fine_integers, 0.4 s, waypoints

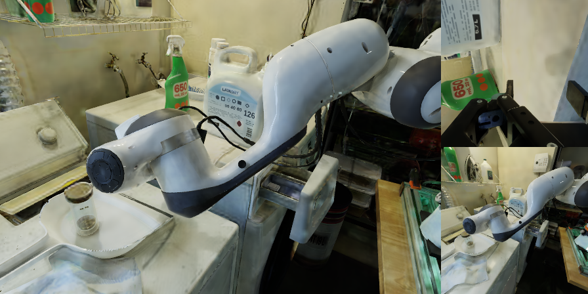R 709 185 11, 23 -89 -38, 4 40 -92, 61. Camera 334 727 373, 36 -80 -47, -90 -44 5
70878,18487,1055,-1382,24390,-16037,6121

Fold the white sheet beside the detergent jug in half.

70840,18461,1690,-1463,24334,-15740,1354
